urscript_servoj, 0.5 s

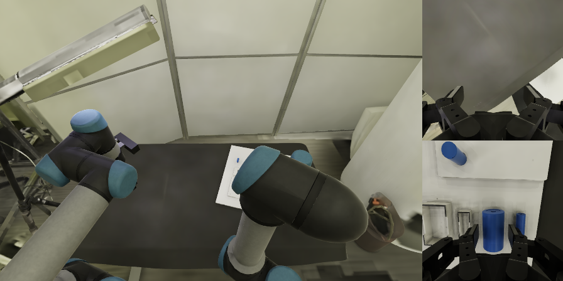R joints -220 -83 135 -142 -90 -24, 385 -397 39, 0 0 -100, -28 -96 0, 43. L joints -204 -117 115 -90 -90 17, 331 247 320, 2 -2 -100, -66 -75 0, 85. Camera -113 -48 970, 69 -2 -72, -5 -100 -2
servoj([-3.8395, -1.4570, 2.3636, -2.4742, -1.5718, -0.4126]) # right
rq_move(126) # right
servoj([-3.5615, -2.0448, 2.0097, -1.5623, -1.5786, 0.3049]) # left
rq_move(0) # left

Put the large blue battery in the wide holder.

servoj([-3.8380, -1.4544, 2.3648, -2.4783, -1.5717, -0.4111]) # right
rq_move(246) # right
